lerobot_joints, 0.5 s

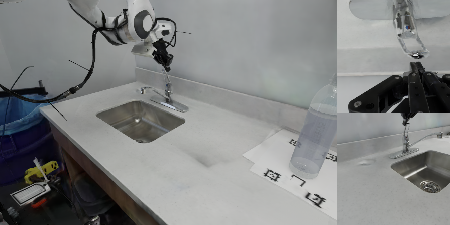R joints 14 26 -5 -91 -10 148 22, 790 116 185, 49 -4 -87, 8 100 0, 0. Camera 78 -481 404, 69 57 -44, 64 -77 0
{"j1.pos": 14.0, "j2.pos": 26.3, "j3.pos": -5.2, "j4.pos": -91.4, "j5.pos": -10.5, "j6.pos": 147.6, "j7.pos": 21.9, "grip.pos": 0}

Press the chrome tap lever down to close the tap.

{"j1.pos": 16.0, "j2.pos": 19.3, "j3.pos": -6.8, "j4.pos": -105.4, "j5.pos": -13.1, "j6.pos": 154.3, "j7.pos": 25.1, "grip.pos": 0}
